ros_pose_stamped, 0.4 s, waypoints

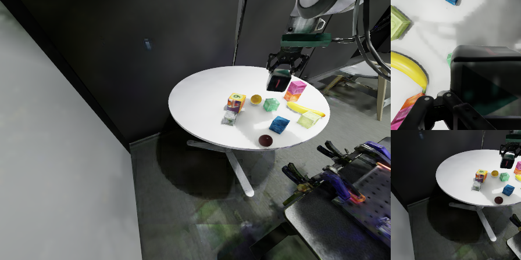R 578 -69 183, 0 1 -100, 73 69 1, 69. Camera 222 510 455, 65 -25 -71, -43 -90 -8
pose: {position: {x: 0.5777, y: -0.0691, z: 0.1827}, orientation: {x: -0.396, y: -0.918, z: -0.006, w: 0.003}}
gripper: {position: 0.0685}

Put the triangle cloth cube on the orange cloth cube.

pose: {position: {x: 0.6621, y: 0.0525, z: 0.1710}, orientation: {x: -0.457, y: -0.889, z: 0.001, w: 0.001}}
gripper: {position: 0.0281}
